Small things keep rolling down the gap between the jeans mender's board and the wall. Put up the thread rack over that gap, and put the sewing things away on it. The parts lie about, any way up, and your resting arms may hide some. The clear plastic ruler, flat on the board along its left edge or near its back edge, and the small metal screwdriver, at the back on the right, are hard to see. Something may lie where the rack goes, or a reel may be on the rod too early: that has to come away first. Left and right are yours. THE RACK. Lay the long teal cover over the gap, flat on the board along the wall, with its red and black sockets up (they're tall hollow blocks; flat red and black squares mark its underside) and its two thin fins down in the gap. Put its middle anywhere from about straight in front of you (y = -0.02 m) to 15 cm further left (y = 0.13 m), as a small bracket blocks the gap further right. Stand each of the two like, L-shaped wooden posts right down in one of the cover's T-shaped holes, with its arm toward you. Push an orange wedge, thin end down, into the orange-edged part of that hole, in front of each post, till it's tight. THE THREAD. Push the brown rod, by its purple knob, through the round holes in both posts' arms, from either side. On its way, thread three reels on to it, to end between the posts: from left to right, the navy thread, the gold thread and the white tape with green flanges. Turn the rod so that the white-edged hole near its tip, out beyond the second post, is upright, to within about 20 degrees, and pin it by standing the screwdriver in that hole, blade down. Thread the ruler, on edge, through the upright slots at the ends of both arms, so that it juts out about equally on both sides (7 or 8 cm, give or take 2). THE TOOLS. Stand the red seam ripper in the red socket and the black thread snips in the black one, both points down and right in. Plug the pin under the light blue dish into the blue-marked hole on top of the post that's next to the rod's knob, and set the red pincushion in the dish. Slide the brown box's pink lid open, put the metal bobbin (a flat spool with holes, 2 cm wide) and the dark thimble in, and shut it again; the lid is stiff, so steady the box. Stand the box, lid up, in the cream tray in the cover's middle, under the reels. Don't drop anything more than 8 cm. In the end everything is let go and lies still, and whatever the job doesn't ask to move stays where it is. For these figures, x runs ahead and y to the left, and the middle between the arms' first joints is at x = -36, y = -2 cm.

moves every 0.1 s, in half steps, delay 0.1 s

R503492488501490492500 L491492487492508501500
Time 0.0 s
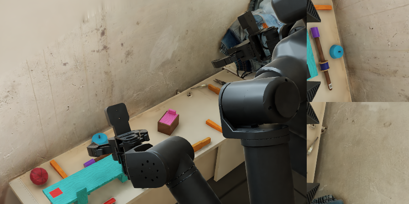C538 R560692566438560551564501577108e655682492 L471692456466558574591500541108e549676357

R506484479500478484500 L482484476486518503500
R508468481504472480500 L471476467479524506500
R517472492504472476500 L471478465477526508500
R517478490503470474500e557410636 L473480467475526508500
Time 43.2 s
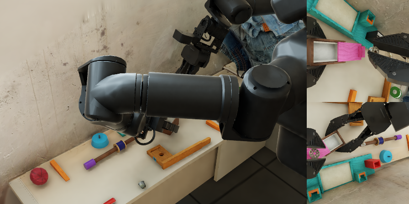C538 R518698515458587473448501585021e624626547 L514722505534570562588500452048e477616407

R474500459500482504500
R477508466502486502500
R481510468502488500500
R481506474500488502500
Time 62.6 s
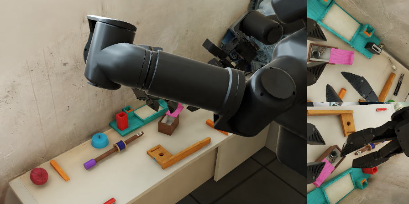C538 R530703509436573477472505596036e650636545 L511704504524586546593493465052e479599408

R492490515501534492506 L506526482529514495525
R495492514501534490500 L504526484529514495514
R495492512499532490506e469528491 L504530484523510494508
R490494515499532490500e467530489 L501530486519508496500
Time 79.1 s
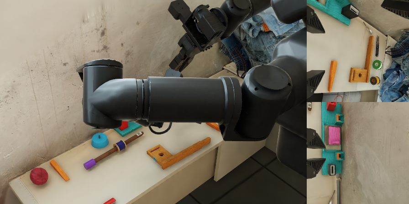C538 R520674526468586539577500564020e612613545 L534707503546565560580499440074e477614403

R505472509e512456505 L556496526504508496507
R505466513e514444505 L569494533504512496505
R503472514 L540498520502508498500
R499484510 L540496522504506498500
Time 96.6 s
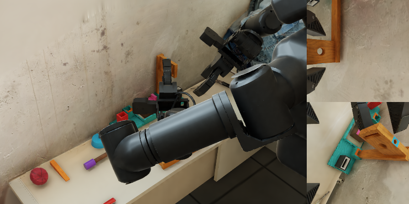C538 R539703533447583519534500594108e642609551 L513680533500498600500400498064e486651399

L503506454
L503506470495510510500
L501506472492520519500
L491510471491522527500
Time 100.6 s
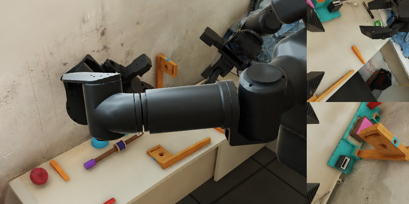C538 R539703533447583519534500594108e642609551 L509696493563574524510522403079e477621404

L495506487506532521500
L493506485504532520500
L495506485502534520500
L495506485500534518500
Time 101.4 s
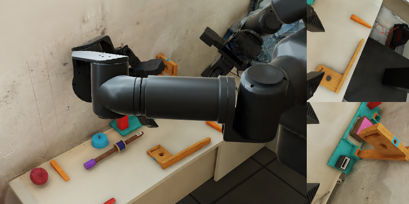C538 R539703533447583519534500594108e642609551 L507699486546588496456519412079e479619418

L494510477491536511500
L492510477487536509500
L492514475483534506500
L493518471480532500500
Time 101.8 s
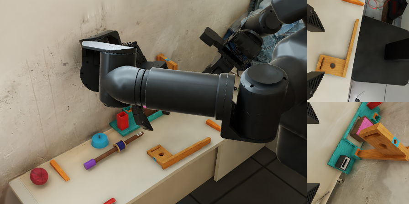C538 R539703533447583519534500594108e642609551 L506701481537590477434508425079e483620429

L493518469478532498500
L495526473480524496500
L498530478483516492500
L498530480486510495500e536532544
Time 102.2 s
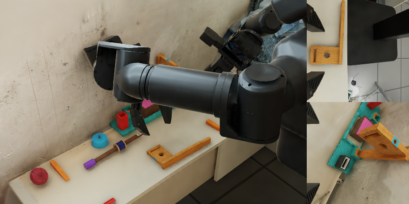C538 R539703533447583519534500594108e642609551 L505704476534585459422501438079e489626439

L499522488492506497500e527512533
L493514491496504502500
L500500500500500500500
L500500500
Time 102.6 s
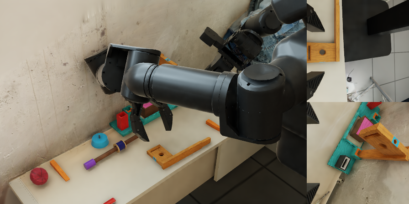C538 R539703533447583519534500594108e642609551 L505707474534582454419500441079e493630443

L498490504
L498490502
L498494504
L498496504
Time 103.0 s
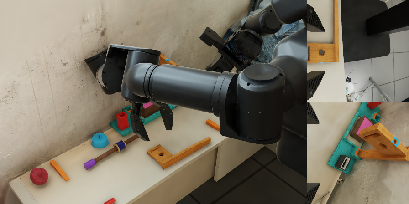C538 R539703533447583519534500594108e642609551 L506707474535581453419501441079e493630443

L498498502
L498498504
L498498504
L498498502
L503508492505500507500
L508518483511500511500
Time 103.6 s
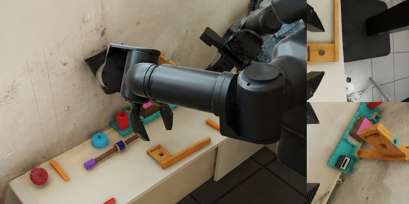C538 R539703533447583519534500594108e642609551 L506708474533583456420500440079e491629442

L510528477509502509500
L512536479507502507500
L511524489e493492491
L509522495
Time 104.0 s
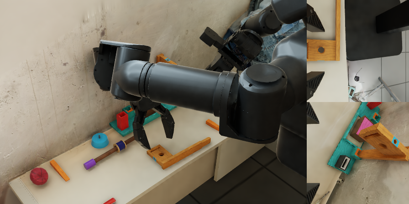C538 R539703533447583519534500594108e642609551 L507713470528587461420499440079e488624438

L502530498
L503534494
L507522495
L507518495
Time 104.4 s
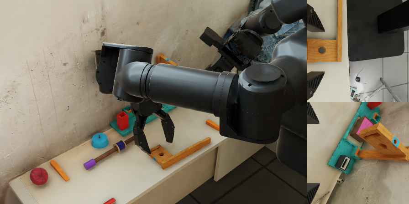C538 R539703533447583519534500594108e642609551 L506718471528588461420499440079e489626439

L506516497
L507518495
L507518495
L507514495
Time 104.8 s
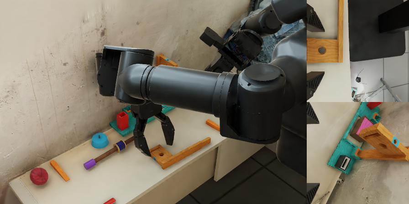C538 R539703533447583519534500594108e642609551 L506721470528588461420498440079e490628439

L506512497
L507514495
L507510495500502498460
L507506495500502498460
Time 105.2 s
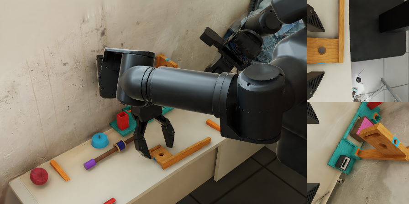C538 R539703533447583519534500594108e642609551 L507723470528588461420499440073e490630440

L506502497498502498460
L504502496498500498478
L505504494498502500481
L505504492500502500481
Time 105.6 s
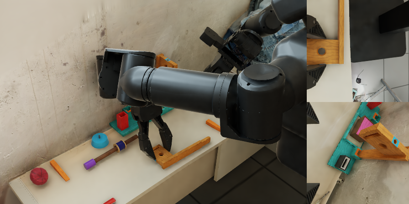C538 R539703533447583519534500594108e642609551 L507723471528588461420499440052e490630440

L504502496500500500481
hold
hold
hold
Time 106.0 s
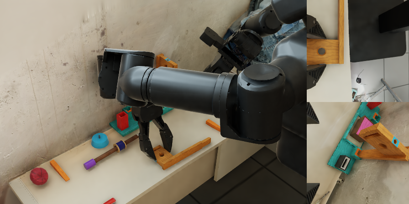C538 R539703533447583519534500594108e642609551 L507723470528588461420499440052e490629439

hold
R491498487496500498500 L503484492
R482496474493498493500 L505466486
R468488457485496488500 L502452480496492496490
R459486446479494486500 L500448476495484493490
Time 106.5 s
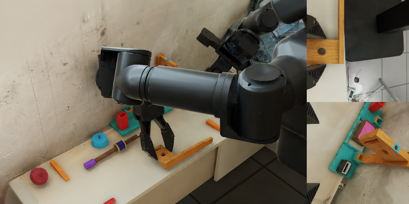C538 R537703527452587512533505594108e637608550 L509717468531586460421500438052e487626436

R469486469489496493500 L494472481496488498490
R469488469487496491500 L494476479494482495490
R467492450478496484500 L497472474489472491490
R467486469487496493500e461502492 L488482479492480495490
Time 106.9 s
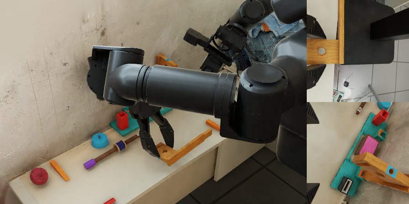C538 R532702519459591500531514594108e628605549 L509712463539583460429499429052e484623430

R471488471489498493500e461508490 L490486479494480495490
R469494451480496484500 L491480473491472491490
R465490452483496488500 L483480464487466489490
R471492471492498495500 L487480469487466489490
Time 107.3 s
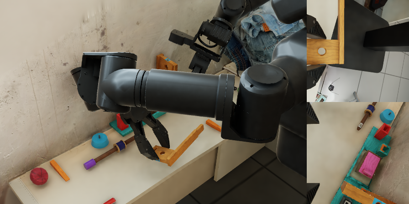C538 R525699510467594488530522593108e618604547 L507709458551578463444498417052e481622422

R487498485 L485478470489466489490
R494498495 L485476472489468487490
L486474475489468485490
L486474477489466487490
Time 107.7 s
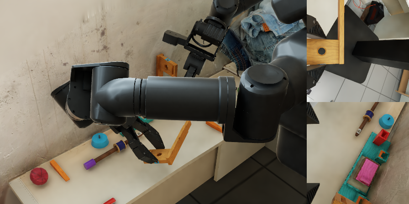C538 R523699508469594486530524592108e613604545 L504704451569567473468494405052e478622410

L486472479489466487490
L488468483489468485490
L487466487492468483490
L487466489492468483490
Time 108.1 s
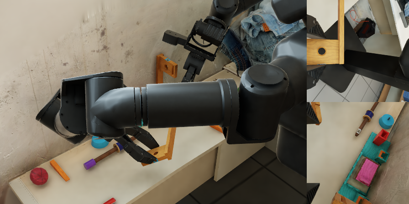C538 R523699508469594486530524592108e613604545 L502698447581557486491488401052e477621401

L489466491490468483490e500484462
L490464495492468483490e500482462
L491462493492468483490
L496460498492468481490
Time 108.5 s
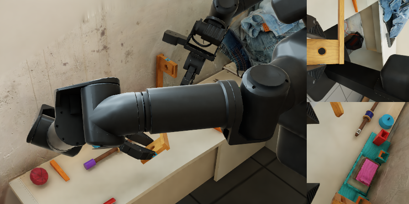C538 R523699508469594486530524592108e613604545 L500691446589545503513481403052e477619391

L502460504492470481490
L505460507492470481490
L509458511492470479490
L511458513492470479490
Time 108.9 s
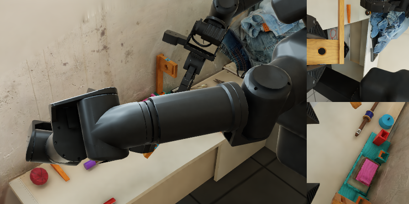C538 R523699508469594486530524592108e613604545 L501684447592533521531470410052e479618380

L514462518494470479490
L516462518494470477490
L518462522494472477490
L516464526494472477490
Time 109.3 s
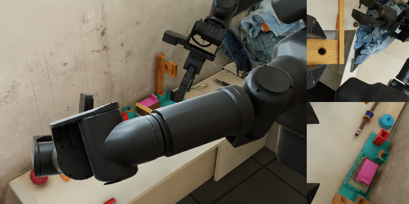C538 R523699508469594486530524592108e613604545 L504678450590521537543460419052e482618371

L511466531494472477490
L507468535492472475490
L502470538492474475490
L498474540492476475490
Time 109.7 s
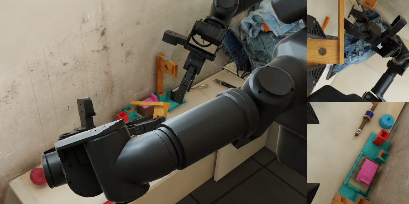C538 R523699508469594486530524592108e613604545 L506671457582507557550445434052e487620363

L496476544492476475490
L494478544493476473490
L492482543491478473490
L489486545489478473490
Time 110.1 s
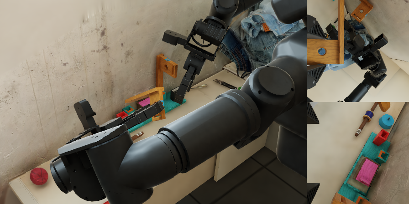C538 R523699508469594486530524592108e613604545 L503667467571496571549431447052e487621361

L489486547489480473490
L489486549487482471490
L487488551485484470490
L485488553485486472490
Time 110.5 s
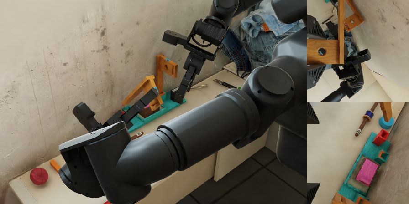C538 R523699508469594486530524592108e613604545 L500665476559490580541418460052e486620363

L482488557485488472490
L482486558485488472490
L480488562481490474490
L477490566479494472490
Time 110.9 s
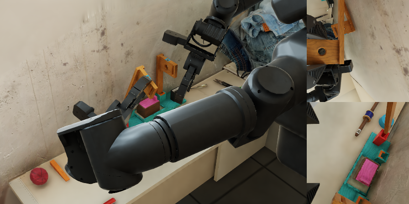C538 R523699508469594486530524592108e613604545 L496664489547490588522405478052e483618370

L484490541489498485490
L482492540489498491490
L474496558482496482490
L481492552487500487490
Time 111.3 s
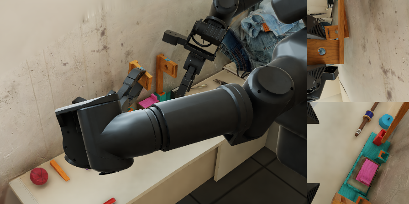C538 R523699508469594486530524592108e613604545 L492663500544495590508401490052e480615378

L482498542491500493490
L478506540491500493490
L482504536492502495490
L483502530494500495490
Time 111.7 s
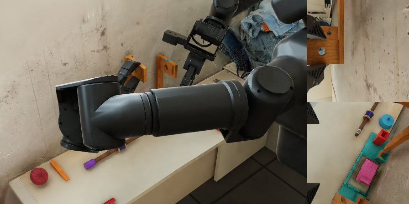C538 R523699508469594486530524592108e613604545 L488664508544499590502400497052e478612387

L485500525494500495490
L492498515
L493500511
L493504511
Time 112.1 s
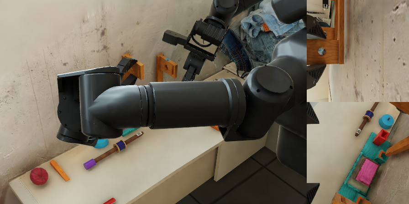C538 R523699508469594486530524592108e613604545 L487665511544500590500400500052e477612393

L493504511
L493504511
L493504511
L493500509
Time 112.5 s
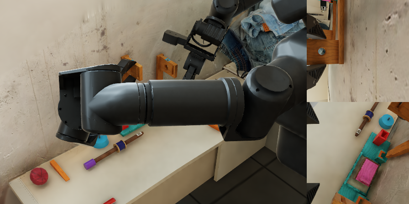C538 R523699508469594486530524592108e613604545 L486668513544500590500400500052e477612395

L495496506
L498494504
L498494504
L498492504
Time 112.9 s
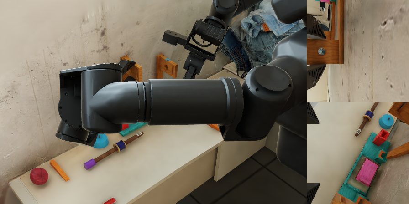C538 R523699508469594486530524592108e613604545 L485668513544501590500400501052e477613397

L498492504
L500494502
L500496500
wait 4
L502502496
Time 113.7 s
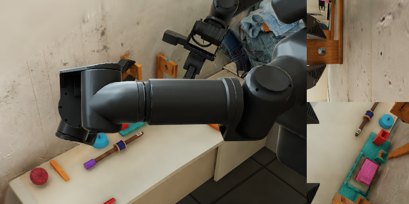C538 R523699508469594486530524592108e613604545 L485667514544500590500400500052e477613397

L505506492
L503506492
L502506496
L500504498
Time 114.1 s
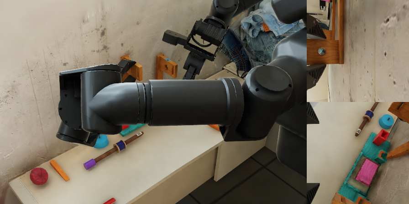C538 R523699508469594486530524592108e613604545 L486667513544500590500400499052e477613396

L500504498
L500504498
L500504498
L500504498
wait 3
L500500498500498498490
hold
L502508500
L500512500
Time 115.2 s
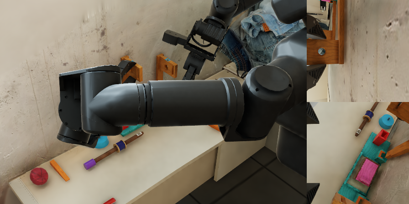C538 R523699508469594486530524592108e613604545 L486668512544499590500400500052e477613396

L500514500
L498512502
L500514502
L500514500
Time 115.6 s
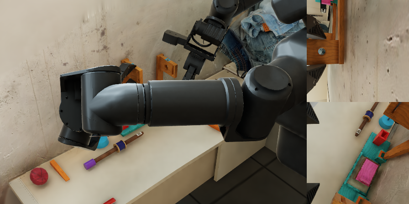C538 R523699508469594486530524592108e613604545 L486671512544499590499400500052e477614397

L500514500
L500514500
L502512500e500512496
L502506500e501510492
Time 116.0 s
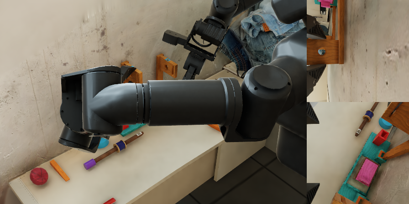C538 R523699508469594486530524592108e613604545 L486673512544499590500400500052e477616398

hold
hold
hold
L500510500
L500520500
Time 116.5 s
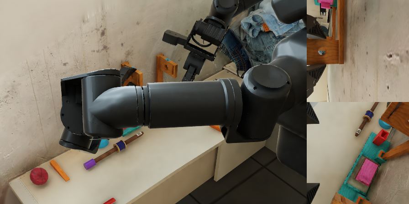C538 R523699508469594486530524592108e613604545 L486674512543499590499400499052e477617398

L500518500
L500516502
L500516502
L500518500
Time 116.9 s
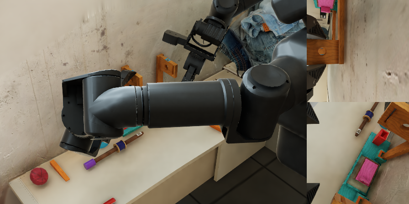C538 R523699508469594486530524592108e613604545 L486677512544499590499400500052e477619399

L500514500
L500512502
L500514502
L500512502
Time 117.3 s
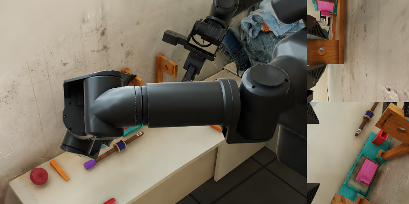C538 R523699508469594486530524592108e613604545 L486680512544499590499400500052e477620401

L500506500
L500506500
L502504500
L502504500
L500504500
L500504500
L500504500
L500504500
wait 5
L500504500498500500514
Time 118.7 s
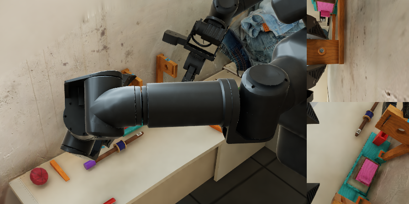C538 R523699508469594486530524592108e613604545 L486680512544499590499400499052e477620401

L500504500498500500514
L500504500498500500512
L500498500500500500505
L500496502
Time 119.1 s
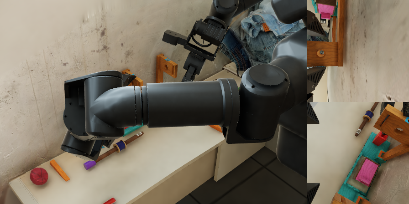C538 R523699508469594486530524592108e614604545 L486681512544500590499400500064e477620401

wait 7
R519504496500506496491 L495500487
R537508492501510492491 L490500477
R560512486501516486475 L483500464
R572514487502522482479 L480500460
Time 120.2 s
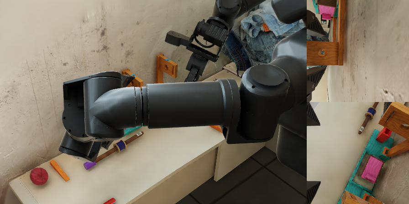C538 R527699507472595488536522591100e615604546 L484681510544500590500400500064e477620399

R556512485501516488485 L483500470
R556512487501520486478 L486500477
R568514487504526480483 L488498477
R550512487501516486488e514524505 L490500483
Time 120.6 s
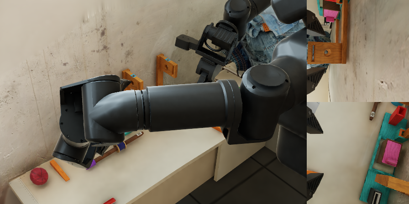C538 R541701505483598496555513582071e619606547 L482681503544500590499400500064e477620396

R550510485501516486490e516532506 L495500493
R560510486502524482493
R550510481499516486495
R541512488501512490500
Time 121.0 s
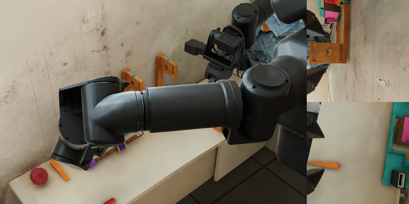C538 R551703502493600498566506575062e622610548 L481681503544500590499400500064e477619395

R543516492503514490500e516528504
R543518490501512490500e516532504
R531514489499508494500
R523510492500506496500
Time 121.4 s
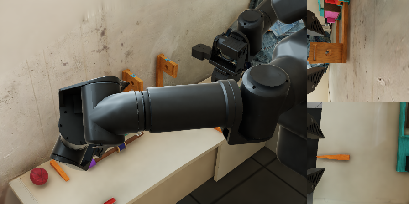C538 R558706501499600500572501569061e623614548 L481681502544500590500400500064e477619395

R515512495
R510516497
R506516501
R504516500
